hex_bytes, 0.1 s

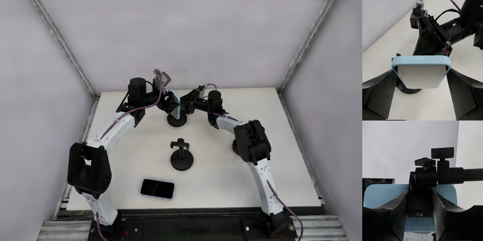R -39 729 610, -93 -2 37, -5 100 -8, 35. L -54 657 578, 75 28 60, 63 -1 -78, 76. Camera 904, -2 82 57, 100 2 0

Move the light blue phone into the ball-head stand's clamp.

800800800800800800FFF8008008008008008009CC
